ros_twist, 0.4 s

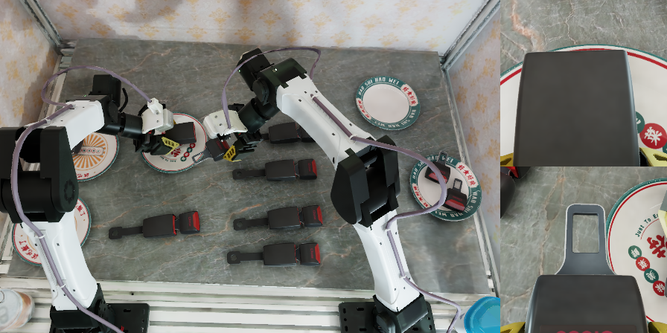R 366 53 120, -28 65 -71, 86 49 11, 53. L 434 181 42, 13 -79 -59, -99 -13 -4, 49. Camera 3 8 839, 40 -2 -92, -1 -100 2

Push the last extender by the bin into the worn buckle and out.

right_twist: {linear: {x: -0.003, y: 0.001, z: -0.004}, angular: {x: -0.01, y: 0.01, z: 0.00}}
right_gripper: {position: 0.011}
left_twist: {linear: {x: -0.001, y: 0.000, z: 0.000}, angular: {x: 0.00, y: 0.00, z: -0.01}}
left_gripper: {position: 0.006}
